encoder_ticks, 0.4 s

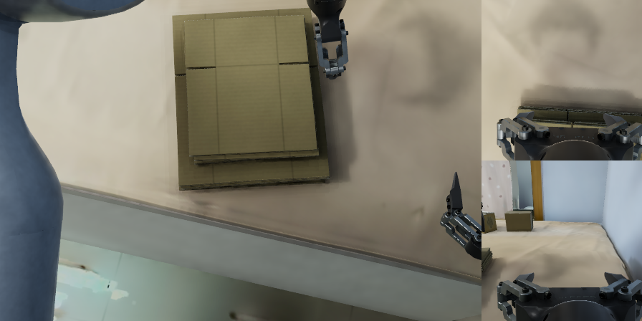R joints -97 80 34 127 9 -14 -4, 423 -218 108, 95 12 -28, 13 -99 1, 103. L joints 122 87 -58 -73 -100 33 34, 562 29 104, 5 -13 -99, -95 -31 -1, 103. Camera 116 52 929, 29 7 -95, 22 -98 0
942,2954,2432,3493,2148,1889,2004,103,3441,3034,1383,1213,911,2419,2433,103

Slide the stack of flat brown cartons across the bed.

942,2954,2432,3493,2148,1889,2004,103,3534,3087,1361,1310,950,2450,2447,103
